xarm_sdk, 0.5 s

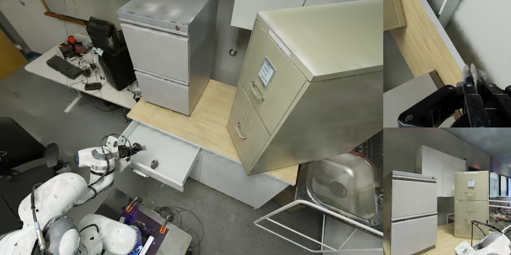R 426 157 136, 75 -34 -56, -38 48 -79, 0. Camera 102 -346 1116, 49 28 -82, 50 -87 0
arm.set_servo_cartesian([426.3, 157.3, 135.8, -125.4, 13.5, -123.9])
arm.set_gripper_position(0)

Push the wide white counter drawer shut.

arm.set_servo_cartesian([379.7, 203.5, 79.0, -124.7, 8.5, -114.6])
